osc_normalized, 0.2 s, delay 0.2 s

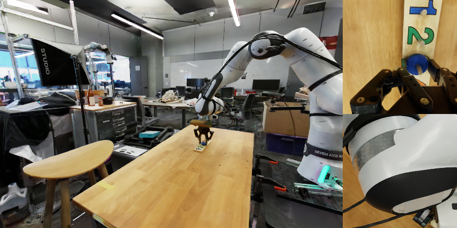R 553 -148 26, -1 0 -100, 100 0 -1, 37. Camera 246 804 433, 50 -84 -20, -86 -51 0

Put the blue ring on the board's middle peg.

[0.000, 0.000, 0.000, -0.006, -0.001, -0.002, -0.87]
